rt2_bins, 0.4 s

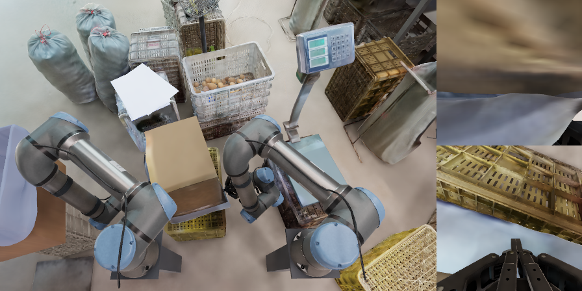R 352 -7 389, 1 65 -76, -91 -31 -27, 1. L 254 306 387, -20 -71 -68, -81 -27 53, 1. Camera -81 3 1733, 47 1 -88, -1 -100 -2

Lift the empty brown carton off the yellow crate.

0 131 129 140 127 127 125 252 133 129 140 128 127 127 251
